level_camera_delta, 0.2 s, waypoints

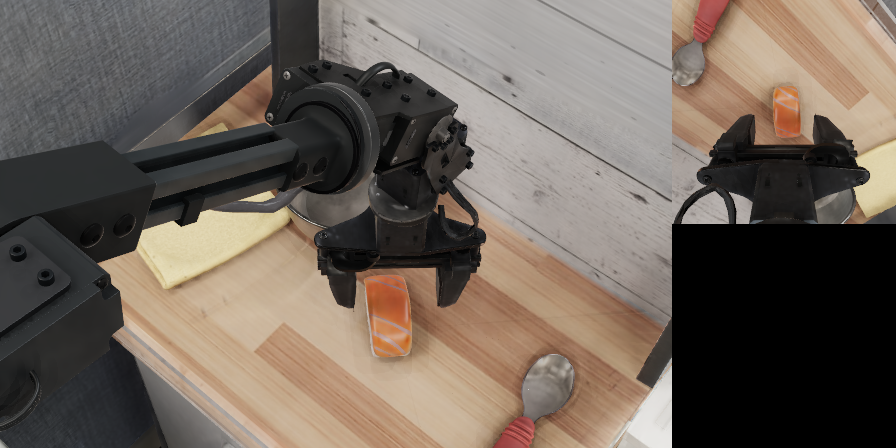R 38 532 324, 1 100 0, -100 1 -1, 56. Camera 591, 0 82 57, 100 0 0

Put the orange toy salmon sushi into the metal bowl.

R498507502499500500501
